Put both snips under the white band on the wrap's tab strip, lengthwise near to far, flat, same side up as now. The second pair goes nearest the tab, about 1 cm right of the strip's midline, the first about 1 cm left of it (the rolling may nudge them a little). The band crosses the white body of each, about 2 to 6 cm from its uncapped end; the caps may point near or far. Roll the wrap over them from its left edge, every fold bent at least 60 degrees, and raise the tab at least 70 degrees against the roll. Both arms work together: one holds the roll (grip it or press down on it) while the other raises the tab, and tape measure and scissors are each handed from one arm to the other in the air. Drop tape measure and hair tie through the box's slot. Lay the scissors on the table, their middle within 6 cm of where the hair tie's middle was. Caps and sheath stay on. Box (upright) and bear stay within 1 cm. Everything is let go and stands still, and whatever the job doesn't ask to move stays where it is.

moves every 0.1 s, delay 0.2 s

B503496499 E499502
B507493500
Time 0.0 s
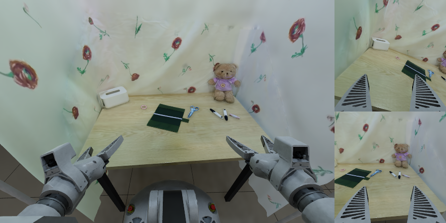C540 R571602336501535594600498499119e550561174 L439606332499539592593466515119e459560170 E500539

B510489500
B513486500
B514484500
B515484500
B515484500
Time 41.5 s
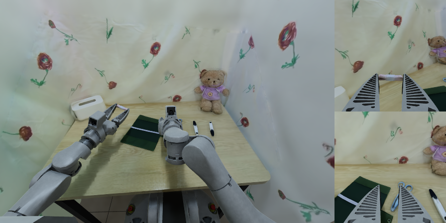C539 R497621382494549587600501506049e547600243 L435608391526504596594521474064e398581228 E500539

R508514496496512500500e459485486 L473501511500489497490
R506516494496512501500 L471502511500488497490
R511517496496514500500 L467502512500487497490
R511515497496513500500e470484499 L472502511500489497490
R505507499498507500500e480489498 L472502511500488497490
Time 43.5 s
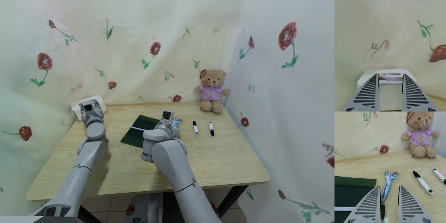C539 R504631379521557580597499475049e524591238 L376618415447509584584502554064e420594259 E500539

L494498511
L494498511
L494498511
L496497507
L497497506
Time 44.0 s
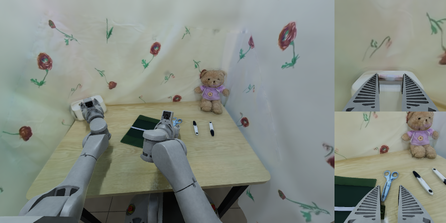C539 R504631379521557580597499475049e524591238 L372619421443509581582500558064e422591268 E500539

L497497506
L496497507
L496497506
L496498506
L496498506
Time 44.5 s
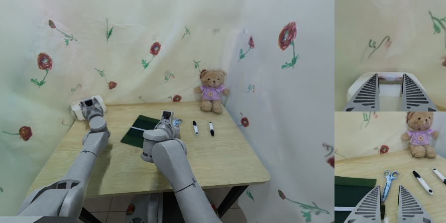C539 R504631379521557580597499475049e524591238 L370619424443509581582500558064e421589272 E500539

L497497505
L499497503
L500498501
L500498501
L500498501
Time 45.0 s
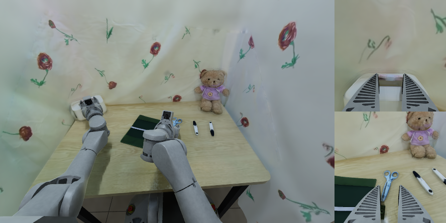C539 R504631379521557580597499475049e524591238 L369619425443509581582500558064e421588274 E500539

L500498501
hold
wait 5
R502505512 L500500500500499500516
R504510524 L500501500500499500516
R503510529 L500502500500500500512
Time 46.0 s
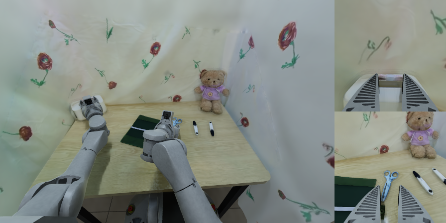C539 R505632380521557579597499475049e524591239 L369618426443509581582500558065e421588274 E500539

R500510528e495496521
R499505517e495496512
R499505511 L505500493
R501510511 L509499487
R501508508 L508502490
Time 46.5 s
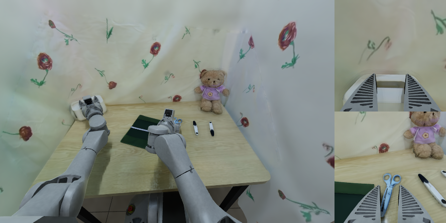C539 R506638390521557579597499475049e523590247 L369618425442509581582500558077e421588274 E500539

R500503504 L508504491
R500501502 L508502490
R500501501 L508502490
L506502494
R500500501500500500460 L505502495
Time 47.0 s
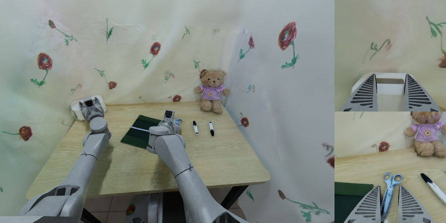C539 R507641392521557579597499475049e523590248 L372617421442508581582500558077e422591268 E500539

R500500501500500500460 L505502494
R500499501500500500471 L505502494
R500499501500500500481 L505502495
R500500501500500500481 L505501495
R500501500500500500481 L505501495
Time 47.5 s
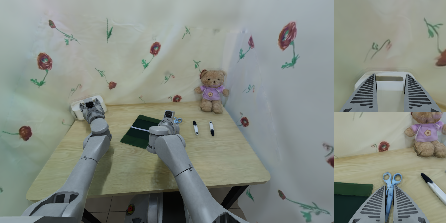C539 R507641393521557579597499475020e524590248 L374617418442508581582500558077e423593265 E500539

L504502496
L503502498
L502502499
L502501500
L502501500
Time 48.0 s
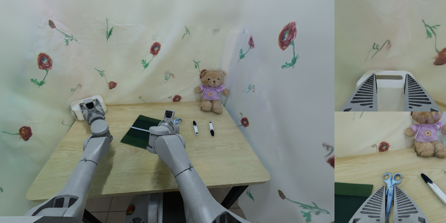C539 R507641393521557579597499475020e524590249 L376617416442509581582500558077e423593263 E500539

L502501500
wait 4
R501488500501495504490 L511494492500502496469
R503476500501491508490 L522487484500504493469
R508475499501491508490 L521488481500504492487
R504480499502492508490 L522490481500505492500
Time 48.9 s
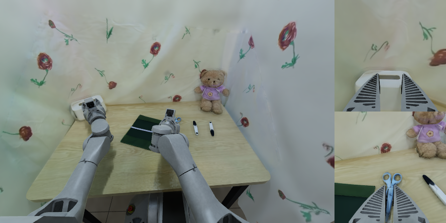C539 R506637393515557581598503479019e526591248 L379615415444510582583497556051e423594260 E500539

R502483499502493509490 L526489481500506491500
R501484498502494510490 L527489480500506490500
R501489498501496506490 L518493486500504493500
R499492498501496507490e517507499 L520495486501504492500
R496490499502496512490e519508498 L527494484501506489500
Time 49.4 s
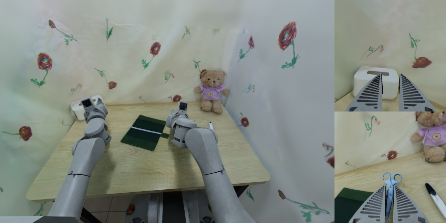C539 R507627393496555583598520492019e533595245 L392609406454517587586485549045e424597246 E500539

R502488501503497511490 L528494483500507489500
R497488500503497513490 L529496483500508488500
R495488499503496515490 L532498483501509486500
R496491499502497511490 L524500487501506489500
R496492499502498512490 L524501487500506489500e510502484
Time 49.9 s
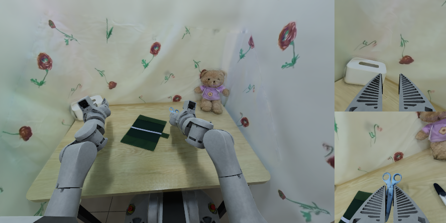C539 R505622393478550584591541500019e539598244 L406606399468523592586467538045e427598236 E500539

R493490500503497516490e509503492 L531500486501509486500
R496493499503498511490e510503494 L524500489501507489500
R497496499502499511490 L522502488500506489500
R494493499502498515490 L530500487501508486500
R496496499501499511490 L523500489501506490500
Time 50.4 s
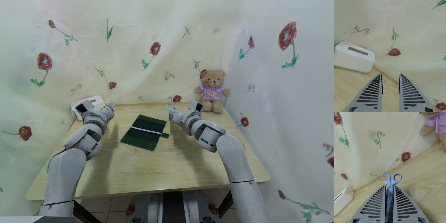C539 R502618393464540585580560506019e543599241 L419606393485526595582449527045e430599227 E500539

R494496499502498512490 L522501489500506490500
R492492499503498516490e505501496 L529499486501508486500
R496497499501499512490 L523499489501507490500
R497497499501498511490 L523501489500507490500
R494493500503498515490 L529499487501508486500
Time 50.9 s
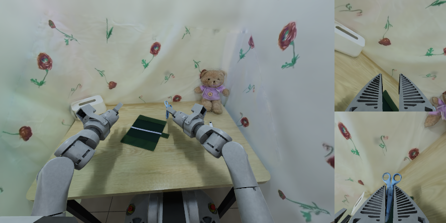C539 R498614393453526584562578510019e544599239 L433605387503526597572432516045e433598221 E500539

R495496500502499511490 L522500489501506489500
R495496499501499512490 L522502488500506489500
R494491500503498516490 L529501486500508486500
R496496500502498512490e504501502 L521501489500506490500
R495495500502498512490e504501503 L521501489500506490500
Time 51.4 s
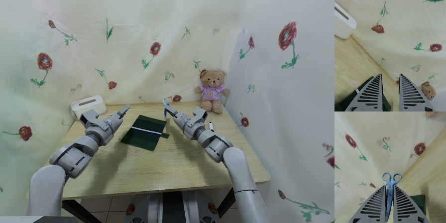C539 R495611392446512583542590515019e544599239 L446605382521522595558419506045e434597216 E500539

R492490500503498515490 L529500487501508486500
R494494500502498511490 L521502489501506489500
R495493502502498512490 L520502489500506489500
R494489502503498516490 L528500486500508486500
R495492501502499512490 L521501490500506490500
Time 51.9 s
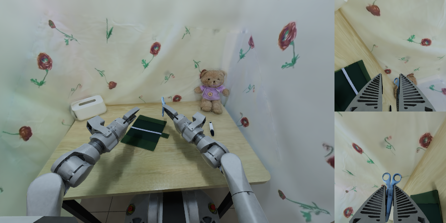C539 R492608392442496581520596519019e544599241 L459605376536515592541409499045e435597214 E500539

R495492501502499512490e502500507 L523501493501506489500
R494489501503498515490e502500511 L532498494501508486500
R495495501502498511490 L524499496500506489500
R497496501501499504490 L521497508501505492500
R498496501 L524496517501504492500
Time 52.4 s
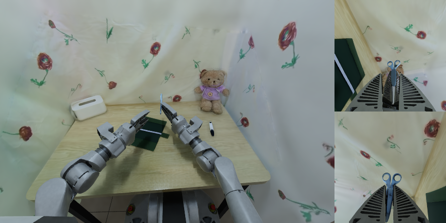C539 R490605392442479579495597522019e543599245 L473605372549505587521402494045e436597215 E500539

R498496500 L518495515501503494500
R498497500 L511494515501502496500
R498497500 L509495516501501497500
R498497500 L509495515
R498498500e506502499 L506496513501500498500
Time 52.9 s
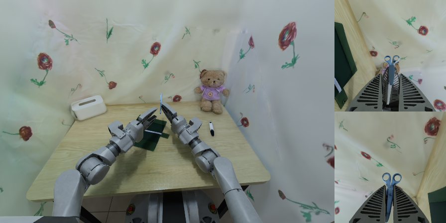C539 R489604392443478579493597522019e543599246 L482605378554500584512401492045e437599223 E500539

Re507502499 L504497511
R503502501 L502498509
L502498507
L502498507
L502498507
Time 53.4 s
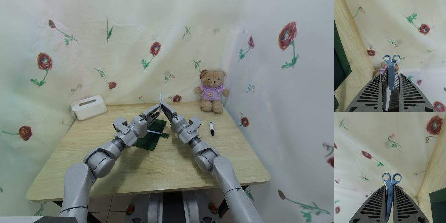C539 R489604392442477578493597523019e544599246 L486605382555498583510401492045e438600228 E500539

L501498507e496500507
L501499507e495500507
L499499505
L499498503500500499460
L498498502500500499460
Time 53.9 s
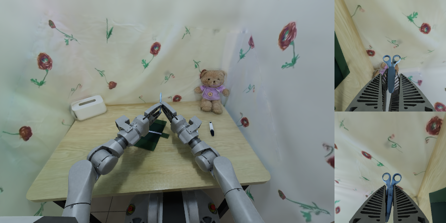C539 R489604392442477578493597523019e545599246 L487604385555498583510401492045e437600230 E500539

L498498502500500499476
L498499501500500499483
L498498501500500499483
L498498501500500500483
L499499501
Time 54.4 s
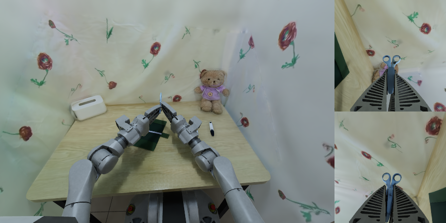C539 R489604392442477579493597523018e545599246 L487604385555498583509401492018e437600230 E500539

L499499501
L499499501
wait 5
R500500500500500500524
R500500500500500500524
R500500500500500500520
hold
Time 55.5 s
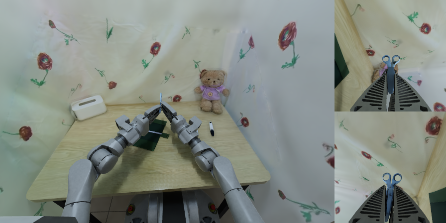C539 R489604392442477579493597523030e545599245 L487604385556498583509401492018e437600231 E500539

hold
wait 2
R509504489500500499500
R519508477500500497500
R524510472499501496500
R521510479498501492500 L485500498501500504490
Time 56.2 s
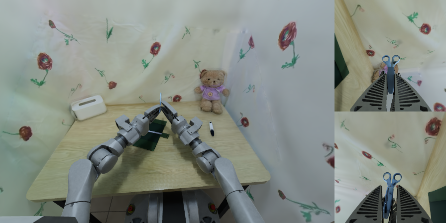C539 R491604390442478579494597523040e546600243 L487604385555498583509401492018e436600231 E500539

R518510486498501489500 L470501497501500508490
R518508489498501488500 L466502495500501510490
R510506492498500492500 L482502495500502506490
R512506492498500489500 L483505500501502510490
R518509492498501484500 L474509503501502517490
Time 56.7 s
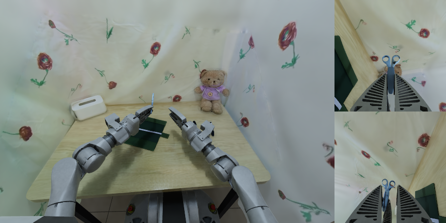C539 R501608382441488580509597521040e553600232 L476605384555503584519402491018e429599230 E500539

R522509490498502481500 L470511506500501520490
R522510490497502481500 L474511508500502520490
R522509490497502481500 L476512509501502520490
R521509490497501481500 L476512509501502521490
R521509490497501481500 L477512508501502520490
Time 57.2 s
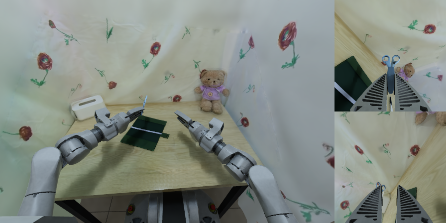C539 R511612379443508582536592517040e560600226 L462609387553519582546412491018e418595234 E500539

R522509490497501481500 L478512509501502520490
R523508490497502481500 L478512509501502520490
R523508490497502480500 L477512509501502520490
R522508490498501481500 L477512509500502520490
R522508491498501481500 L477511509500502520490
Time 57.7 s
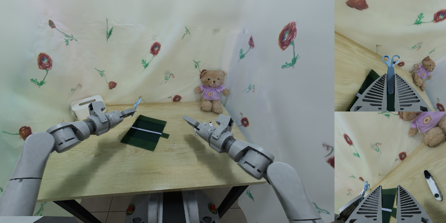C539 R522616374452530583565575511040e567599223 L449615392545536582574434489018e407589239 E500539

R523509491497502481500e506499500 L476512509501501520490
R522507491497502481500e504500502 L475513509501501520490
R519508492497501481500 L475512509501501520490
R515508494498501481500 L474512510501501520490
R511509495498501481500 L474517509501501519490
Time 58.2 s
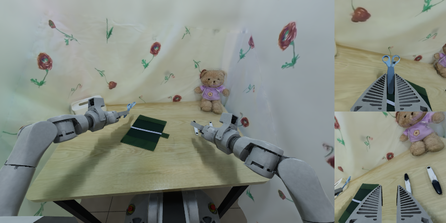C539 R533621370467547582587550506040e571598222 L437622396531550581592464487018e399583244 E500539

R509509495498501482500 L473521508500501519490
R506504498499501489500 L483514504500501512490
R503503500500501492500 L488513502500500507490
R502505500500501491500 L491520500500500506490
R502504499499501492500 L492522499500501505490
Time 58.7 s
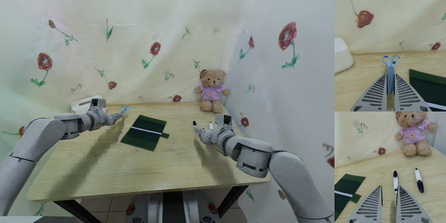C539 R537625367483557581597525503040e572599225 L426629399517556581598491485018e394577248 E500539

R503502500499501493500 L493518498499501504490
R502501501500500494500 L494515498499500504490
R501501501500500496500 L496513499500500503490e503504500
R502501500e489501500 L497509499
R502503500500501496500e487502500 L501509498
